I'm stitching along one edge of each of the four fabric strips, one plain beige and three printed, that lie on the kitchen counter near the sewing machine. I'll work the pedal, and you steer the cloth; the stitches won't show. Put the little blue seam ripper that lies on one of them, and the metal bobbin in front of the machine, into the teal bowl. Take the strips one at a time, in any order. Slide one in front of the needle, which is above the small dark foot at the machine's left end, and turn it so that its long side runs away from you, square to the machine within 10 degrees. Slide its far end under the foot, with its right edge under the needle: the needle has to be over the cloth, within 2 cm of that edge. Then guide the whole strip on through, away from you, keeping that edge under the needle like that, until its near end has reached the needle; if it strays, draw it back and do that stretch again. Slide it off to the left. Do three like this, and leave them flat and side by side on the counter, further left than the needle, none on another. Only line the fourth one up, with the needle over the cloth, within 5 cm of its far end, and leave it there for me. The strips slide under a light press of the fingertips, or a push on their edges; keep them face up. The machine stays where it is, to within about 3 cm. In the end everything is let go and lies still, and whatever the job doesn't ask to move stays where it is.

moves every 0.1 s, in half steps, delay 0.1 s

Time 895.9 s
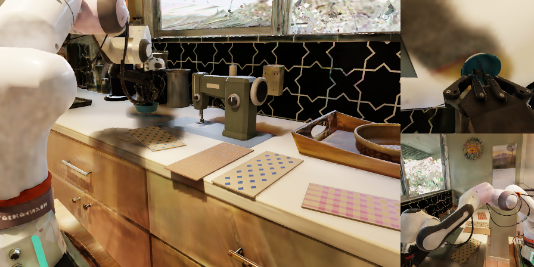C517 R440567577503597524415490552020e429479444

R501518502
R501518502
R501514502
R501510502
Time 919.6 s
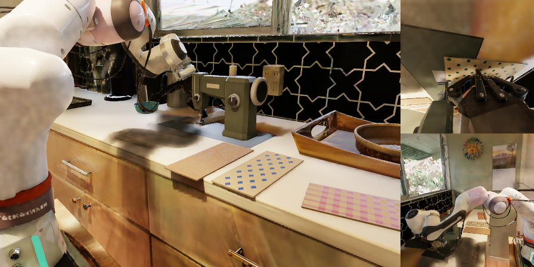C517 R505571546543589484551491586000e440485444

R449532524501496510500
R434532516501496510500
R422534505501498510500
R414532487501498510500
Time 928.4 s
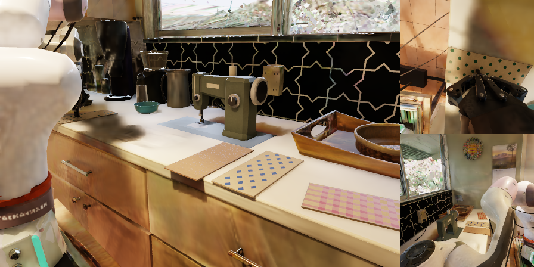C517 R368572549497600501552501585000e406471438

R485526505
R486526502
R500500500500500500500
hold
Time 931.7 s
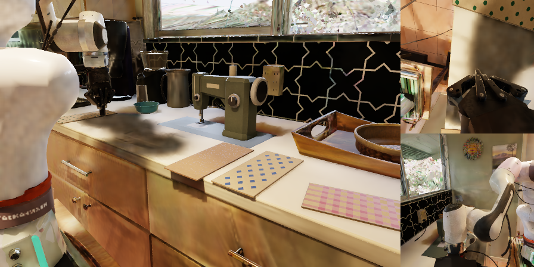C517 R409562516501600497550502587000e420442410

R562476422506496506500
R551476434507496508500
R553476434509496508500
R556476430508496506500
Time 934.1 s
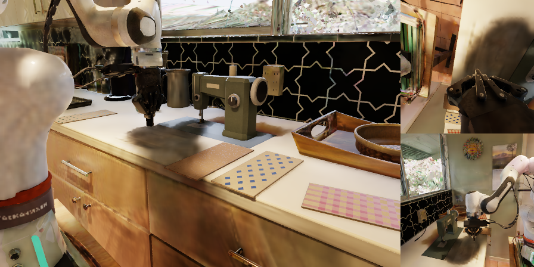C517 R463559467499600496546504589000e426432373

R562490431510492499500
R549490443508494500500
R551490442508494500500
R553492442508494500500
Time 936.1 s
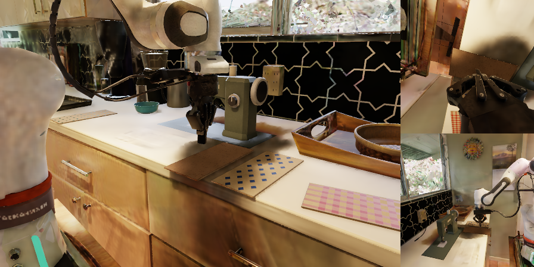C517 R503560430498600497542503591000e428432363

R509514489506494498500
R504516493506494498500
R503520495506496498500
R501522496506496498500
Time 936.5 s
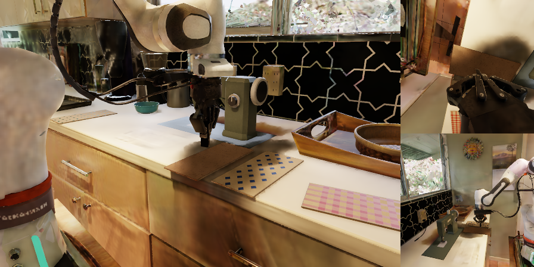C517 R505562429499600497542503591000e429432364

R501524496506496498500
R499518498508496498500
R499512498508496498500
R499506498508496498500
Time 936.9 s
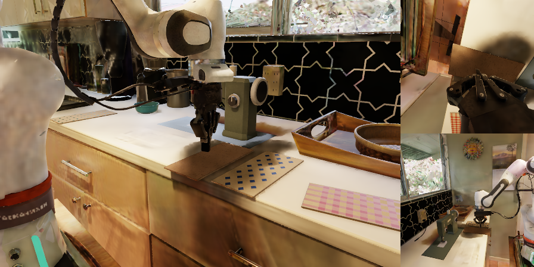C517 R505564428499600496542504591000e430432366

R498502499508496498500
R498500499508496500500
R498500499508496500500
R496500499506496500500
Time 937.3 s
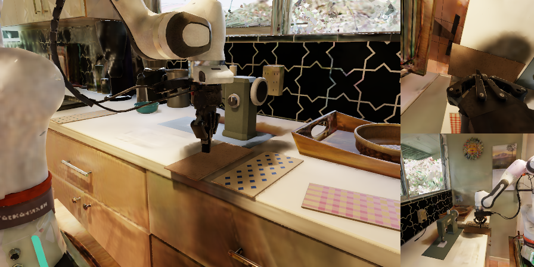C517 R505565428500600497541503591000e430432366

R494498500
R492494502
R495494504
R497494503
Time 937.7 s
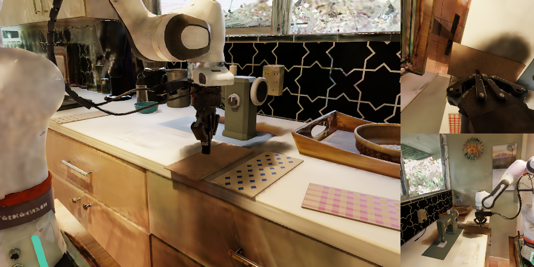C517 R505566428500600499539501592000e430432365

R498496501
hold
hold
hold
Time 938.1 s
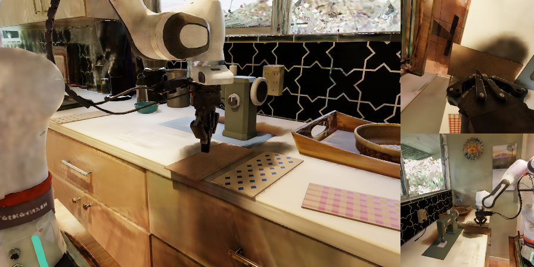C517 R505565428500600500540500592000e429432364

hold
R499514498
R498532494
R500546492
R501558491
R505556494
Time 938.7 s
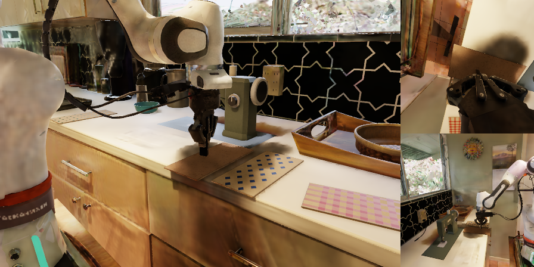C517 R504568427499600501540500592000e430432365

R508552500
R509542503
R507532504
R505532503
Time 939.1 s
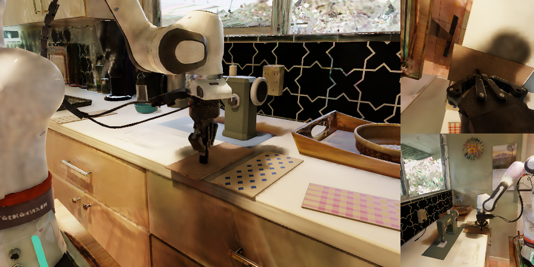C517 R504572427499600502540499592000e432433368

R504532501
R496532507
R490532514
R475532529494502500500
R463534543494504500500
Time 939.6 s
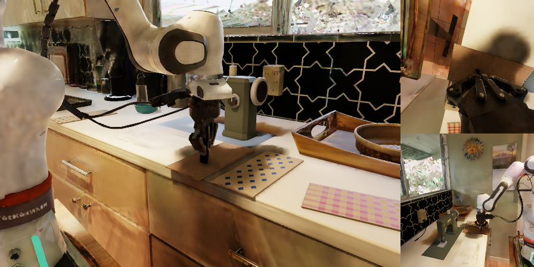C517 R504572427500600502540498592000e432433368

R449534553494506500500
R441536560494508502500
R437534559494510502500
R434538558492510502500
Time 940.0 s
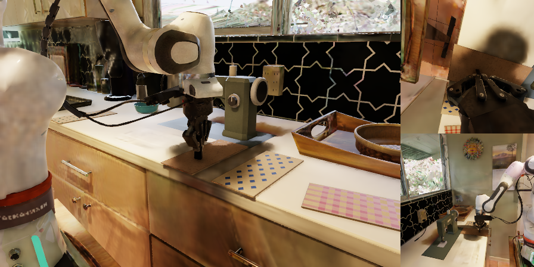C517 R499572435501600503541497591000e432433370

R434534556492510502500
R434534556492510502500
R434534556492510502500
R435536555492510502500
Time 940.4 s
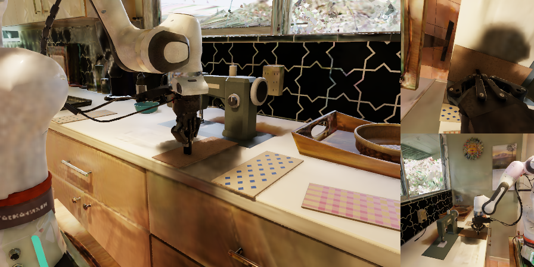C517 R492572443501600503543497590000e431432372

R435536555492510502500
R436540557492508502500
R437538559492508502500
R439536559492508500500
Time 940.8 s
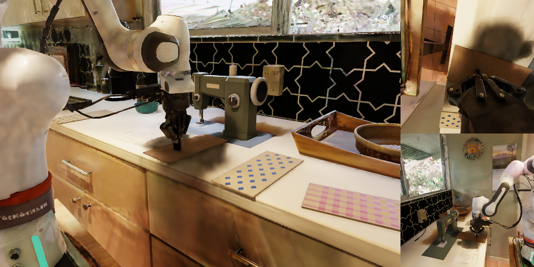C517 R484572451500600503545497589000e430432374

R439536561492508500500
R439536561492508500500
R440534562492508502500
R440536562492506502500
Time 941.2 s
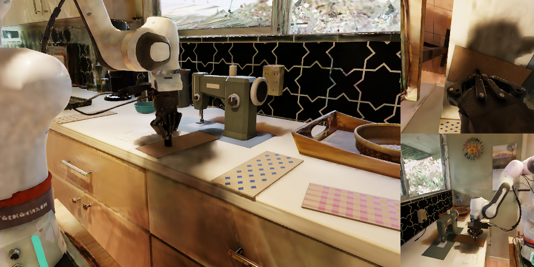C517 R476572459500600503547497588000e430433377

R440536564492504500500
R440534564492502500500
R438534565492500500500
R438534565490498501500
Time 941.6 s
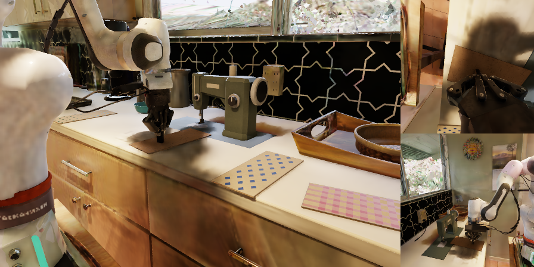C517 R469572468500600504547497588000e429433382

R439534561490496501500
R442534556490494503500
R450536542490496503500
R454534533490494503500
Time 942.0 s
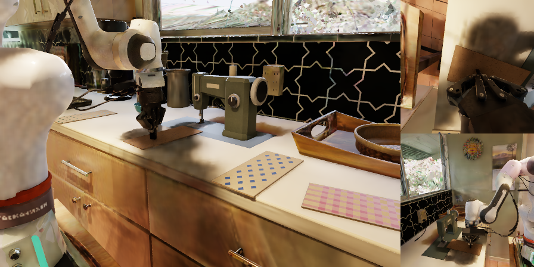C517 R462572477501600504543496590000e429434386

R458536526488494502500
R458536521488494502500
R461538516488494502500
R464536513488494502500
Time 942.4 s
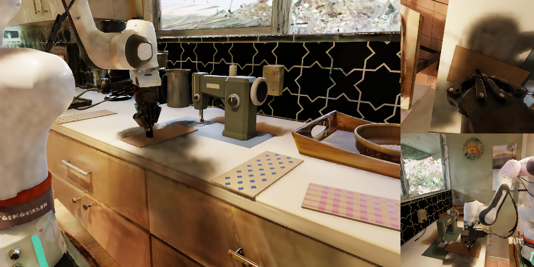C517 R458572480501600504539496592000e428434389

R466536511488494502500
R466536511488494502500
R464538511488492502500
R467540508488494502500
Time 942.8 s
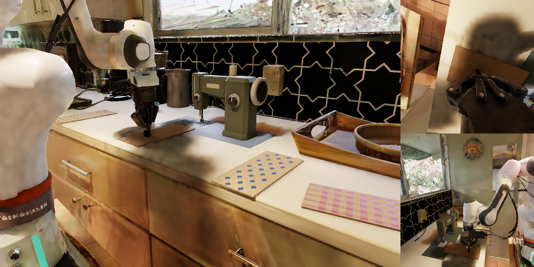C517 R456572482501600504537496593000e428435390

R472540504488494502500
R477540501488496502500
R479540498488498502500
R479540498488498502500
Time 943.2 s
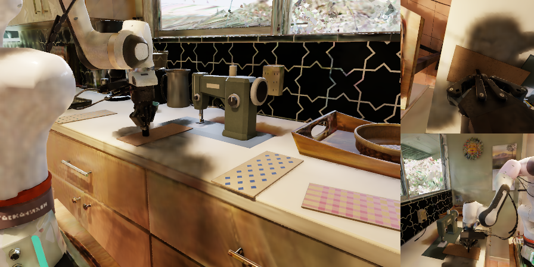C517 R455572483501600504536496593000e428435390

R500500500500500500500
hold
hold
hold
hold
R496502501
R496502501
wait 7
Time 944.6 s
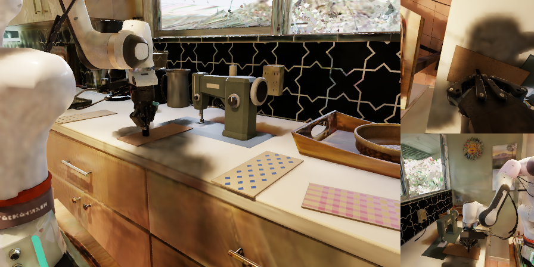C517 R455572483501600504536496593000e428435390

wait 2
R500510500
R500516500
R503516503496500493500
R506516505491502486500
R511514509486502475500
R514514512481504466500
R517512516478504461500
R522512518477506459500
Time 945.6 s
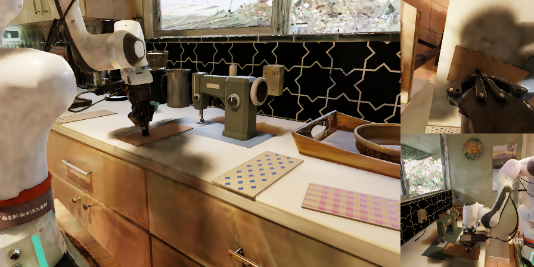C517 R455572484511599500534496594000e427435392

R525512520477506459500
R528512523477506459500
R528512523479506460500
R528510523482506462500
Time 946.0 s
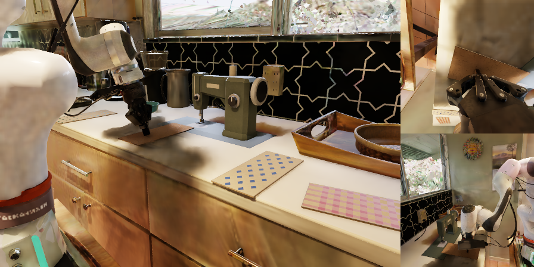C517 R456572485529595491534499594000e426436396

R525512520487504472500
R522512516492504481500
R521512513495504489500
R519512509497504490500
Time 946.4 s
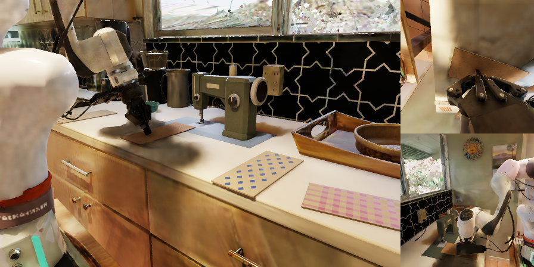C517 R457571486538591486535500594000e425438401

R519512507497504490500
R517512507497504490500
R517512507497502490500
R517512507497502490500
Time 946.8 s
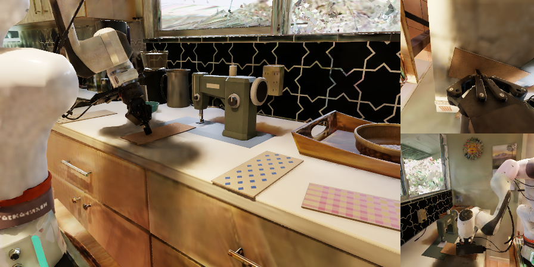C517 R457571487538591485535500594000e425438401

R521512514499502496500
R524514522500500500500
R536514535
R546514547
R552514555
R554514561
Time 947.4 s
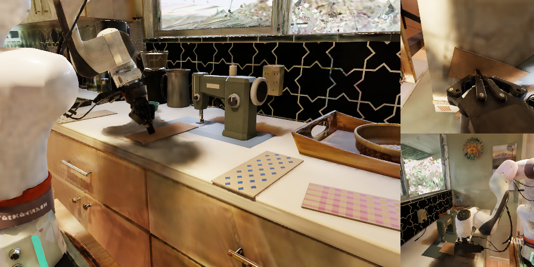C517 R460571489539591486535500594000e426439403

R553514563
R552514566
R552514566
R551514564
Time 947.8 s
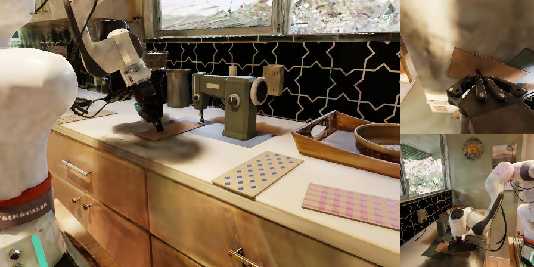C517 R467571496538591486535499594000e427442408

R550514562
R550514562
R552514559
R552514559
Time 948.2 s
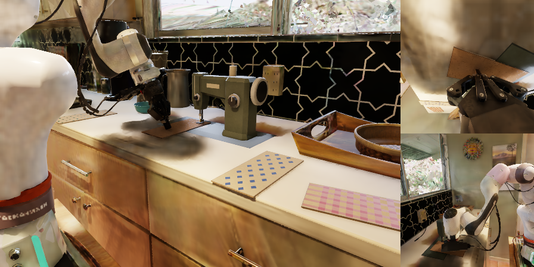C517 R472571504538592487535498594000e429445414

R551514558493502498500
R551514556493502498500
R551514556493502498500
R552516555493502498500
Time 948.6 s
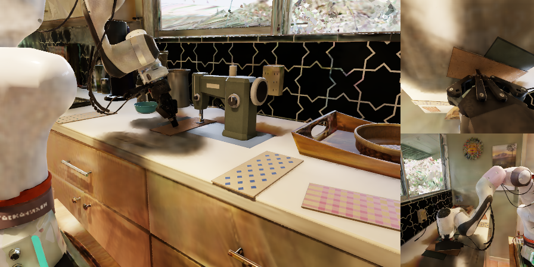C517 R478571512539591487534498594000e430449419

R552516555493502498500
R552516555494502500500
R553518557
R555518556
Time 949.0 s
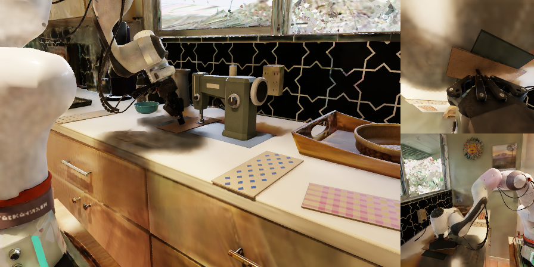C517 R484571519539591487534499594000e432454424

R555518556
R554518554
R552518555
R552518555
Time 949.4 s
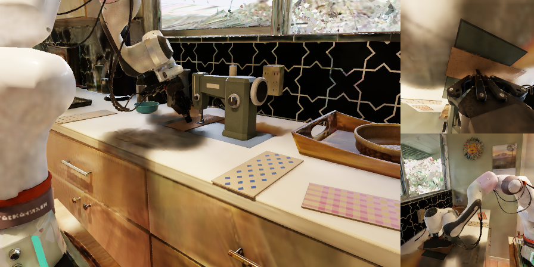C517 R490571526539591487534499594000e434459429

R552518555
R552518555
R552518555
R549518552
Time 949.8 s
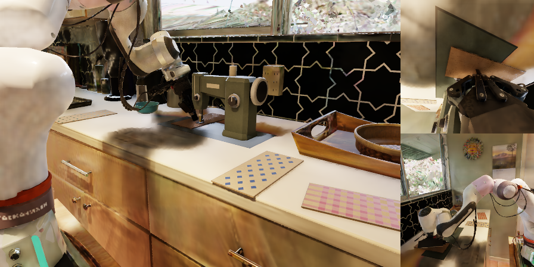C517 R496571533539591487534499594000e437466434

R541518540
R536520535
R532518530
R531518526
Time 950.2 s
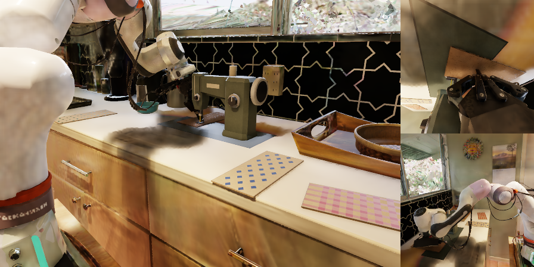C517 R501571539540591486534499594000e439472438

R528518523
R525518520
R524518516
R524518516
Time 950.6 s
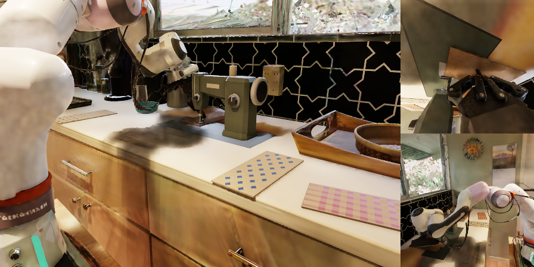C517 R503571542540591486534499594000e440477440

R524516516
R521516513
R517516507
R513516502
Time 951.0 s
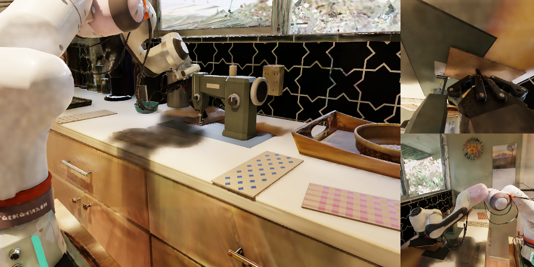C517 R505571544540591486534499594000e441480442

R512516498
R511516496
R510516497
R510516497
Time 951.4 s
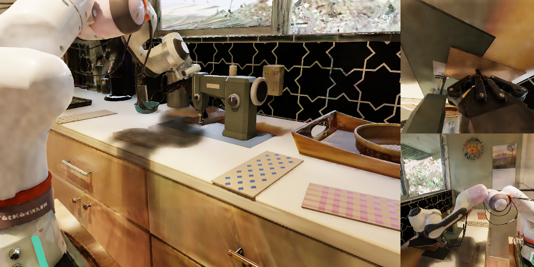C517 R505571545540591486534500594000e441482442

R508516498
R505516496
R503516497
R503516495
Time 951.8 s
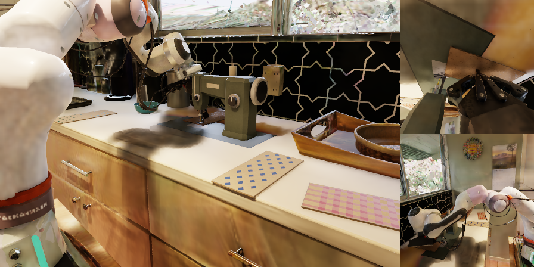C517 R506571545540591485535500594000e442483443

R503516495
R503522495
R503530495
R496532501
R489532505
R474532512
R459534517
R441534512
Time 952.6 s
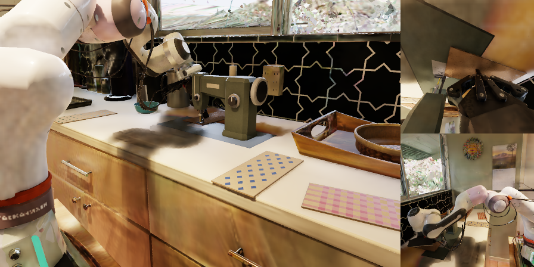C517 R506571545540590485535500594000e441484443

R430536505
R424536486
R421536468
R421538449498506501500
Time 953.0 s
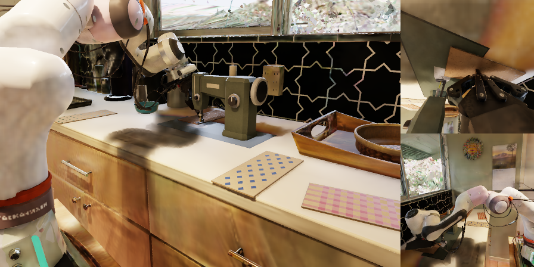C517 R500571548540591486533500594000e439483444

R419538435
R420540422
R421540413499506502500
R421540405500504508500
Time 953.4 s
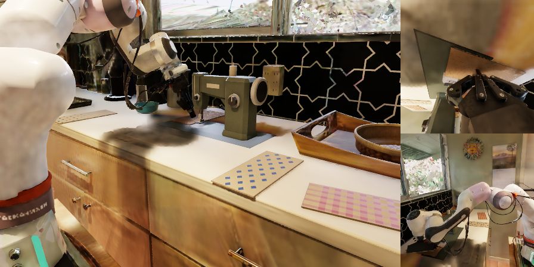C517 R492571545540591486534499594000e436476441

R423542398502504514500
R422544394502504520500
R418544391503506522500
R418546389503506524500
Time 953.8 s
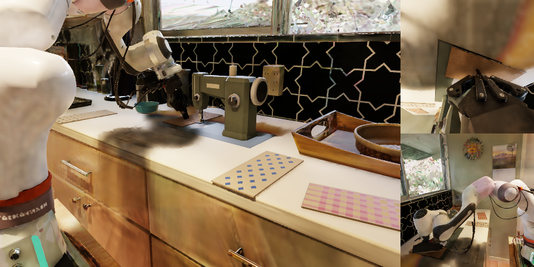C517 R485571538536592489533498594000e434467436

R417544392504506526500
R414544390504506526500
R406552385505506530500e499428429
R410550383505504530500e500430431
